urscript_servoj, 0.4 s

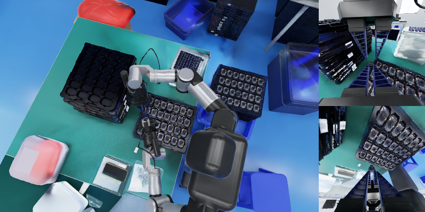R joints -78 -54 52 -57 -103 97 -9, 427 -217 218, -18 29 -94, -86 -50 1, 26. L joints -45 21 -56 -94 15 23 64, 420 -200 193, 48 -84 -25, -87 -50 -1, 13. Camera 228 58 1381, 10 -27 -96, -95 -30 -1
servoj([-1.3550, -0.9474, 0.9146, -0.9903, -1.7930, 1.7005, -0.1605]) # right
rq_move(191) # right
servoj([-0.7864, 0.3724, -0.9812, -1.6489, 0.2588, 0.3938, 1.1235]) # left
rq_move(222) # left

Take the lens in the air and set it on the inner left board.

servoj([-1.2861, -1.1305, 0.8689, -1.1378, -1.7983, 1.6749, -0.3063]) # right
rq_move(190) # right
servoj([-0.7666, 0.4005, -1.0103, -1.6348, 0.2714, 0.4091, 1.1288]) # left
rq_move(255) # left
